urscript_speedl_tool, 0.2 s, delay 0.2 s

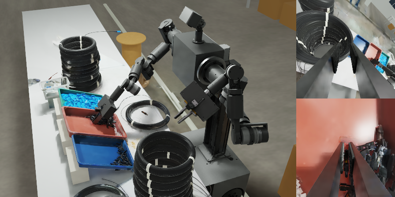R -318 1205 1515, -62 73 -29, -33 9 94, 7. L 132 855 1094, -73 64 -23, -59 -43 68, 18. Camera 1274, 0 56 83, 100 0 0

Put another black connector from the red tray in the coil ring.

speedl(in_tool([0.018, 0.001, -0.017, 0.00, 0.00, 0.00]), a=5) # right
rq_move(249) # right
speedl(in_tool([0.000, 0.000, 0.000, 0.00, 0.00, 0.00]), a=5) # left
rq_move(203) # left
